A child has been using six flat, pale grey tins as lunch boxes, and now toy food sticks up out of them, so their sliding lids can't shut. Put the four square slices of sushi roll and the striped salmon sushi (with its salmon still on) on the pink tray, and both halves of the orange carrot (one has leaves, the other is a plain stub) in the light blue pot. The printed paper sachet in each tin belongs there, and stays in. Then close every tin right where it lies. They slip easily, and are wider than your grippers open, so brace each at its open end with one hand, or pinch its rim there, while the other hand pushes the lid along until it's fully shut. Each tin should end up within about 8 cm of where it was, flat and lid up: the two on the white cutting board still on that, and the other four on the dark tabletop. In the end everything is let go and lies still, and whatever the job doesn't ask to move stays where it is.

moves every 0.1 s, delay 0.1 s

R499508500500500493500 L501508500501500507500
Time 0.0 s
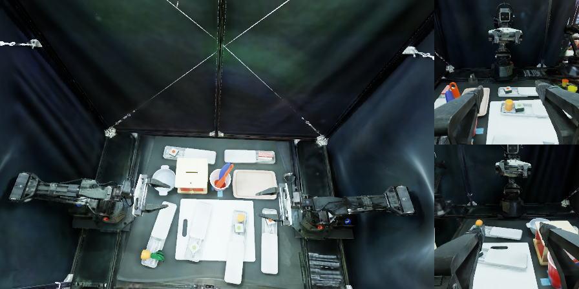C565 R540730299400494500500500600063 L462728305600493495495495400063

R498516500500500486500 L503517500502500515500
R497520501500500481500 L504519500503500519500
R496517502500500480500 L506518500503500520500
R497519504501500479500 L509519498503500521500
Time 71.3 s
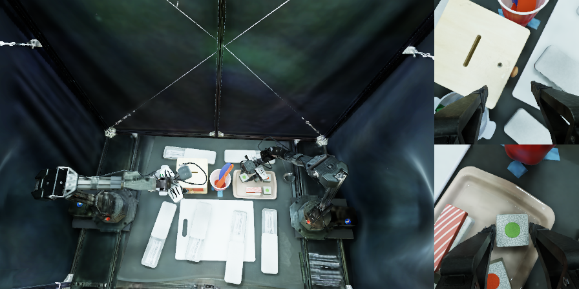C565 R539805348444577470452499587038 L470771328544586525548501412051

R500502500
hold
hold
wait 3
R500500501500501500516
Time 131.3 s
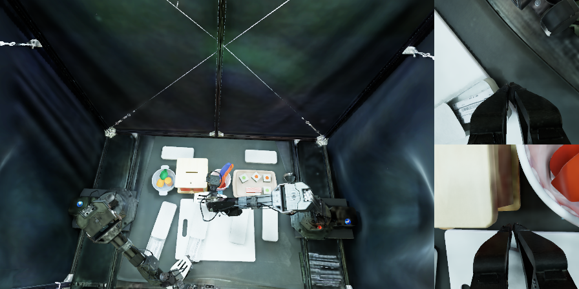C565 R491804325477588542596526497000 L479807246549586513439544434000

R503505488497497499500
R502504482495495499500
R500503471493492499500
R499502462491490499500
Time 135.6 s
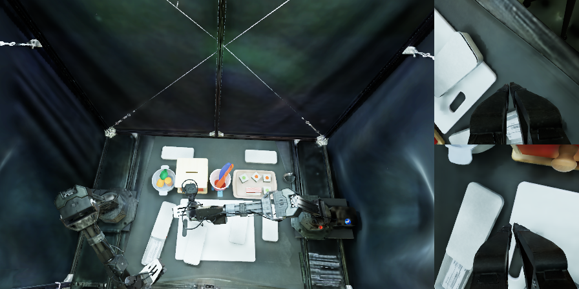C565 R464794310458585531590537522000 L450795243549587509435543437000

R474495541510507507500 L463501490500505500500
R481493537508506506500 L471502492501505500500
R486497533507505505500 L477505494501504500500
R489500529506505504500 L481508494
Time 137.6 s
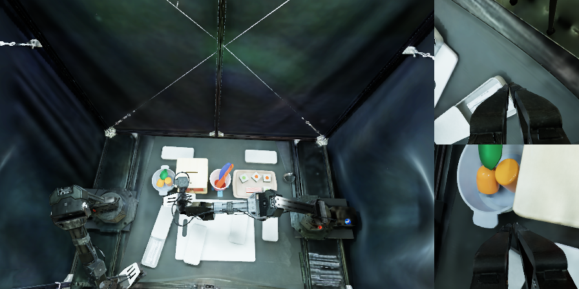C565 R450799327452572550588544520000 L431800239550586506431544443000

R499494500
R499494499
R499496499
R500496499
R499495499
R500497499
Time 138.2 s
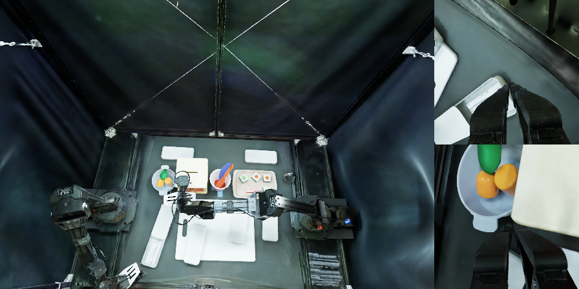C565 R450798328452572550588544520000 L430800239550587506431544443000

hold
hold
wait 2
R500510496 L500508502
R500520495 L499514503
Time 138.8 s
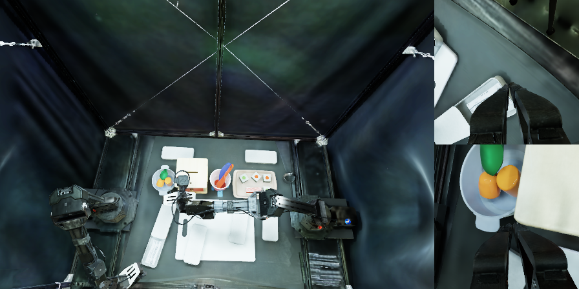C565 R450797328452572550587545520000 L430800239550587506431544443000

R500527495 L499521504
R501537496 L499523504
R502540498501499497500 L500521503
R503540498501499497500 L500519503
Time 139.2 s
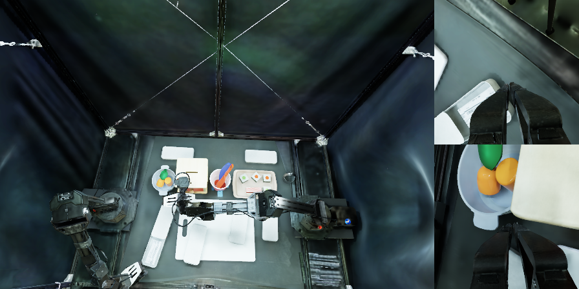C565 R449801327450571550586547520000 L430807240550587506431544443000

R503531498501499497500 L501511502
R503523495500498497500 L500505502
R501518487498496497500 L500501503
R500517482498495497500 L500500503
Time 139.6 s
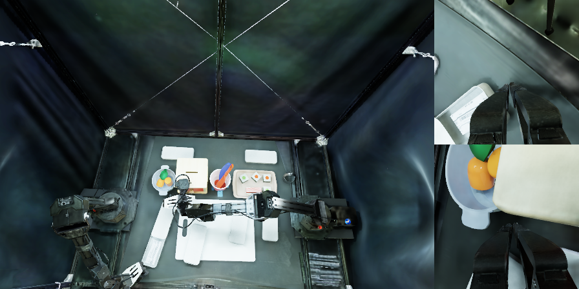C565 R448805326449571549586547521000 L430810240550587505430543443000

R497516470496492497500 L501499503
R494515462495489497500 L500498503
R495514470496492497500 L500498502
R493512467496492498500 L500498501
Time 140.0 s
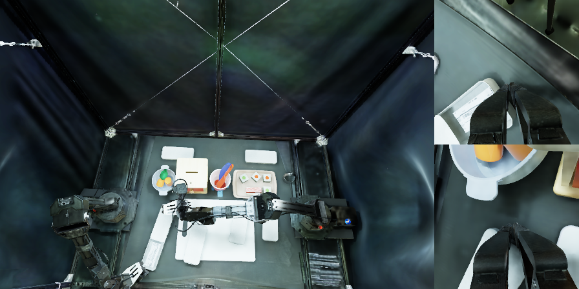C565 R447807317446573541584547526000 L430810240550587506430544443000

R492512463495490498500 L500498502
R494513467496492498500 L501498502
R493512462495491499500 L501498502
R492513460495490498500
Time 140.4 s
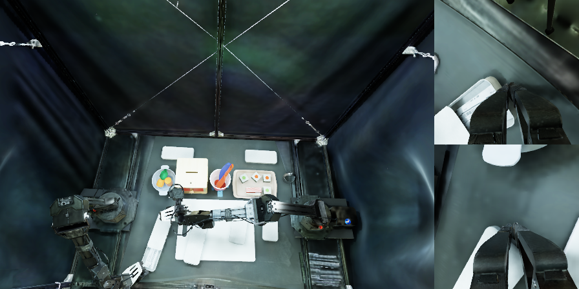C565 R444807309443575533582548531000 L430810240550587506430544443000

R494513466496491498500 L500499502
R495512468496492498500
R496514471496493498500
R495513472497493498500
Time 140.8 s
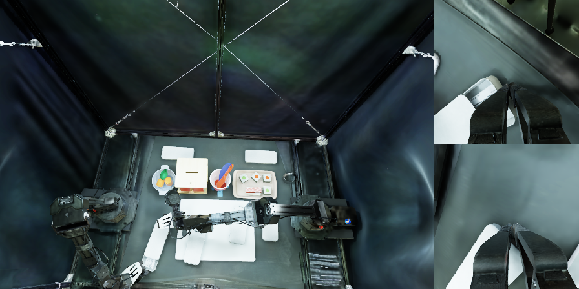C565 R442807299441577524579549537000 L430810240550587506431544443000

R497513475497494498500
R498512478498495498500
R499512484498496499500
R499511486499497498500
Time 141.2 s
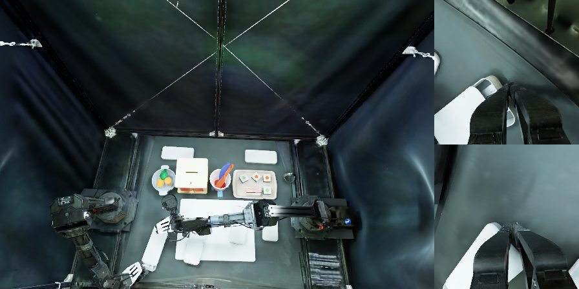C565 R440807293440578518577550539000 L430810240550587506431544443000

R499510485499497499500
R499510484499496498500
R499509484499496499500
R499509484499496498500
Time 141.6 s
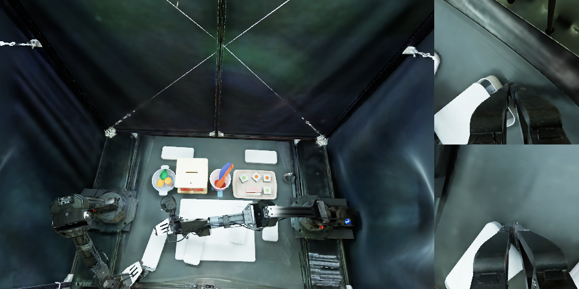C565 R439807291440578516576550541000 L430810240550587506431544443000

R499509486499497499500
R500510489
R501512490
R501511492
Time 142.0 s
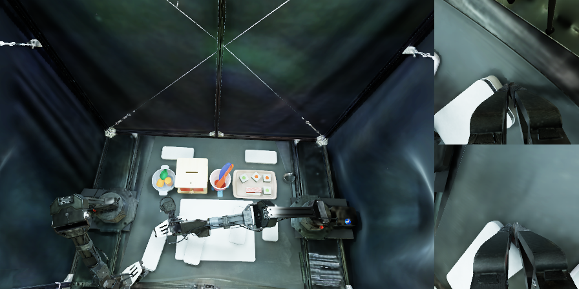C565 R439806289440578515576551542000 L430810240550587506431544443000

R501512492
R501512493
R501510493
R501507494
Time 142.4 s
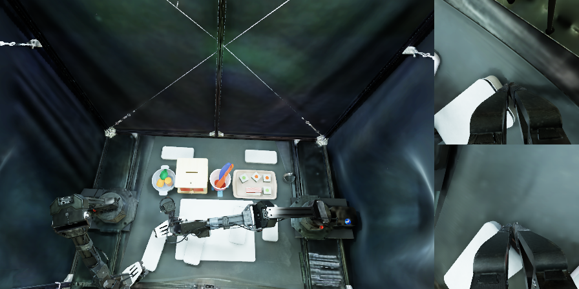C565 R439808289440579515576550542000 L430810240550587506430544443000

R501505494
R501504494
R501503493
R501503495
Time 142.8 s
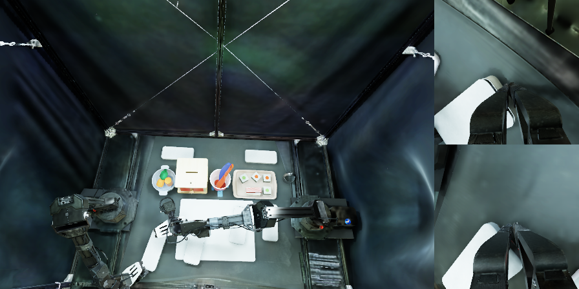C565 R439808289440578515576550542000 L430810240550587505430544443000

R501502494
R502503495
R501501495
R501502494
R501501495
R502503495
R502503495
R501502495
R501501495
R503496509
R506492523
R505476521 L499493493
R502462519 L497485486
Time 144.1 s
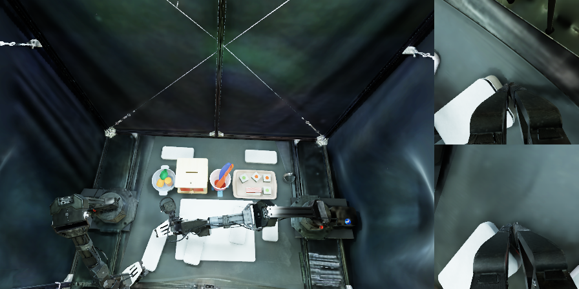C565 R440809289440579513575549544000 L430810240550587506431544443000

R504451519 L497467482
R506446521500503502500 L497453482497501499500
R517451521500503502500 L497455485497501499500
R529461520501503502500 L497464488497501499500
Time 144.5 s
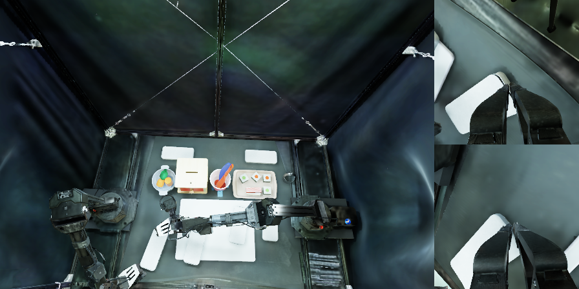C565 R443799289442580511575548544000 L430800239549587509431545443000

R529467520501503503500 L498473490497501499500
R532469518501503503500 L498477490497501499500
R533473518501503502500 L499479490497502499500
R531474517500503502500 L498481489497502500500
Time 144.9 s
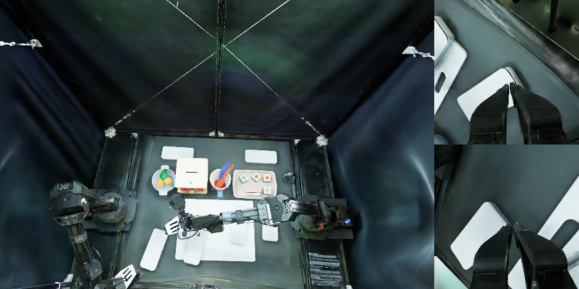C565 R454792290441580512575549544000 L429791238550586509432545442000

R521480517501503502500 L498486489498502499500
R517484517501503502500 L499488490498502499500
R516486516501503501500 L499489490497502499500
R516485516 L499489490497502499500
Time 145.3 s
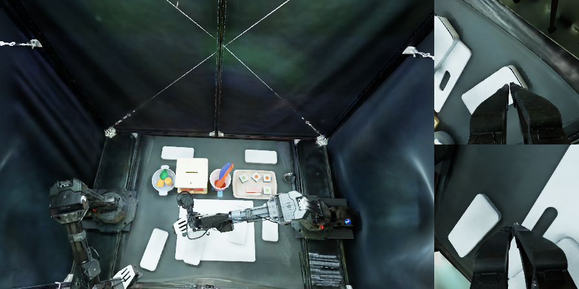C565 R462788291441580512575549544000 L429788238549587509432545442000

R513485516500503502500 L499489490497502499500
R511488516500503502500 L499490490498502499500
R509488516500502502500 L499491490498502499500
R509490516 L498491490498502499500
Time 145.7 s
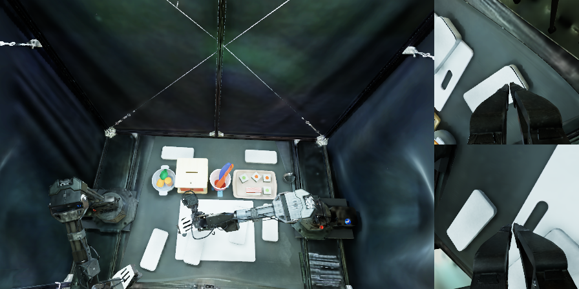C565 R466787291441580512575549544000 L429787238549586509432545442000

R508488516501503501500 L498491490497502499500
R509490516501503501500 L499491489497503499500
R507491515501503501500 L499492490497503499500
R504492515501503501500 L499493490497502499500
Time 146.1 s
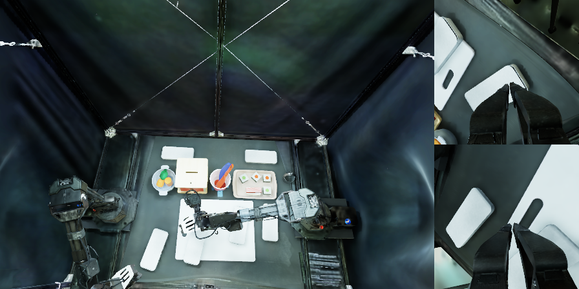C565 R469785291441580512575549544000 L429786238549586509432545442000

R502493515 L499494490497502499500
R501492515500503501500 L499494490497502499500
R501494516500503501500 L499494490498502500500
R501493516501503501500 L499495492
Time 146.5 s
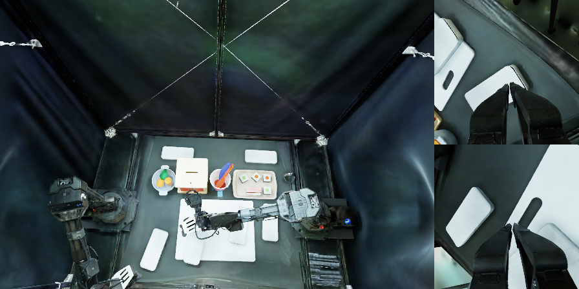C565 R470785291441580512575549544000 L429785237550586508432544442000

R501495514 L500498496
R501498512
R500499507
R500500503
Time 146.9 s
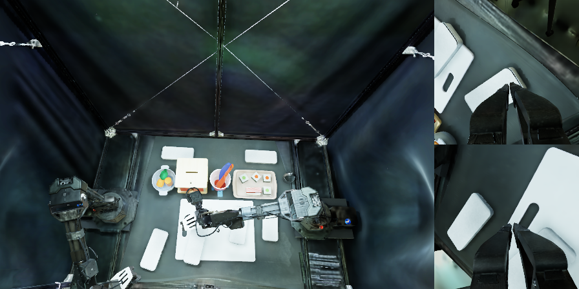C565 R470784294440579514575550543000 L429784236550587507431544442000

hold
hold
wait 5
R500499500500500500540 L500500500500500500540
R500500500500500500540 L500500500500500500540
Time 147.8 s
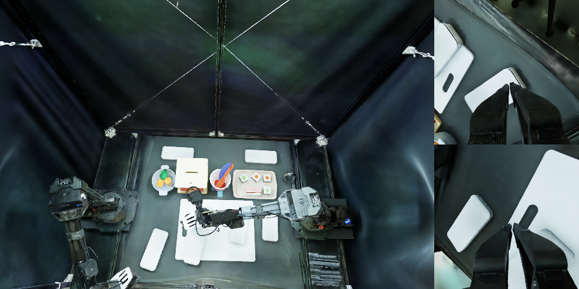C565 R470784294440579514576550543010 L429784236550587506431544442010

R500500500500500500540 L500500501500500500540
R500499500500500500532 L500500500500500500533
R500500500500500500519 L499501500500500500520
R500499500500500500507 L500500501500500500508
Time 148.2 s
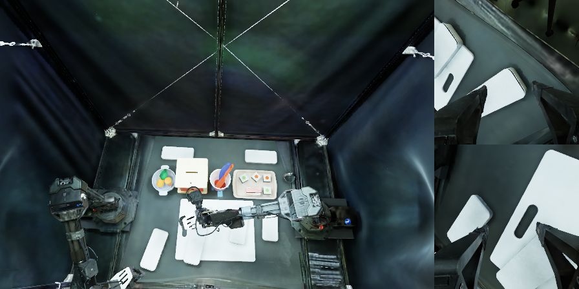C565 R470784294440579514576549543058 L429784236550587506431544442057

hold
hold
hold
hold
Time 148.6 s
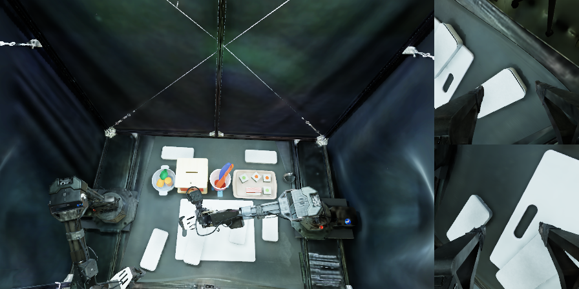C565 R470784295441579514576549543062 L429784236550587506431544442062

hold
hold
hold
hold
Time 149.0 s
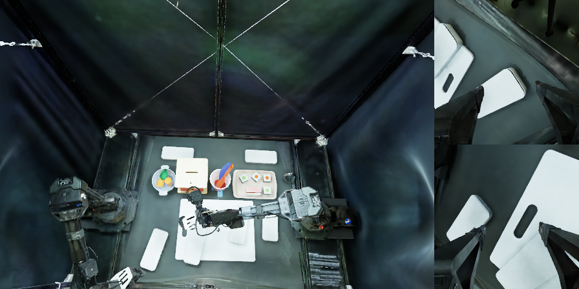C565 R470784295441579514576549543062 L429784236550587506431544442062

hold
hold
hold
hold
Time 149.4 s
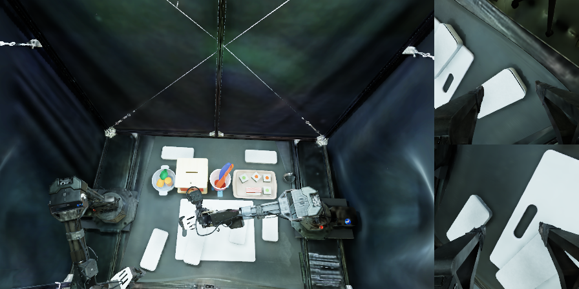C565 R470784295441579514576549543062 L429784236550586506431544442062

done
